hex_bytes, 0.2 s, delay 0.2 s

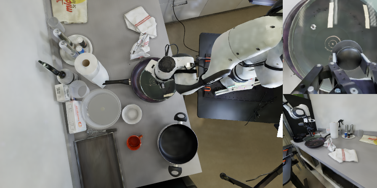R 109 1026 215, 1 100 2, 23 2 -97, 46. Camera 1185, 0 99 13, 100 0 0

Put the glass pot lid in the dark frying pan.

7F87DD93C7FE7F9802F01
